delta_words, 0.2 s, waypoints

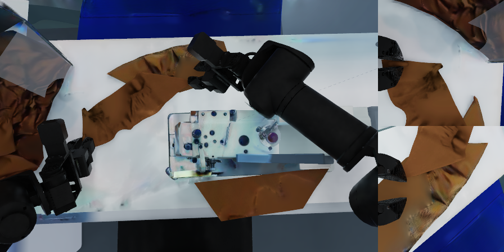R 39 844 247, -44 86 25, 50 0 87, 27. L -269 843 54, -9 88 47, 99 2 15, 9. Camera 862, 3 99 11, 100 -3 0

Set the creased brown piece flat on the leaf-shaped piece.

R left 4 up 17 ccw 1 open 1 L right 0 tipaway 0 close 9
